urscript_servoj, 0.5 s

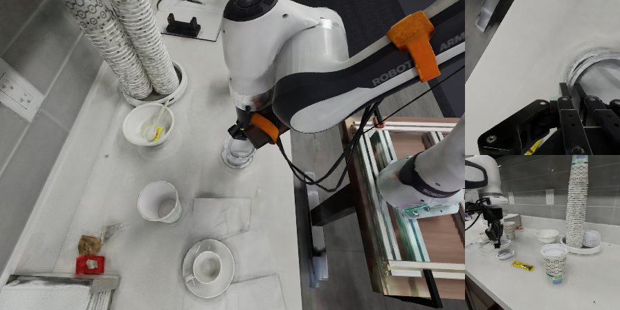R joints -7 -1 0 -138 -6 132 51, 460 -69 89, -9 -4 -100, 81 58 -10, 10. Camera 496 238 584, 3 -45 -89, -100 -6 -1
servoj([-0.1292, -0.0241, 0.0009, -2.4050, -0.1042, 2.3091, 0.8956])
rq_move(227)

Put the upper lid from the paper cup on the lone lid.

servoj([-0.1230, -0.0008, 0.0007, -2.3810, -0.1316, 2.2977, 0.9300])
rq_move(255)
